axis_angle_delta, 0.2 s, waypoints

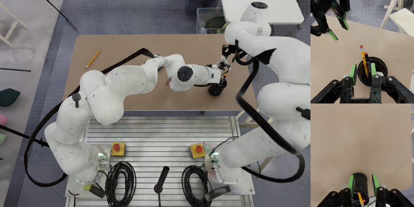R 515 -425 152, -7 2 -100, -25 -97 0, 35. L 402 -349 153, 36 -68 -64, -89 -46 0, 28. Camera -146 5 1041, 40 1 -92, 0 -100 -1

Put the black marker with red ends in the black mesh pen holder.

right position: 1.1 6.4 -0.9; rotation: 0.18 0.67 -0.72 6.2; gripper: 3.5
left position: -1.2 5.7 2.2; rotation: 0.80 0.47 0.38 2.9; gripper: 2.8
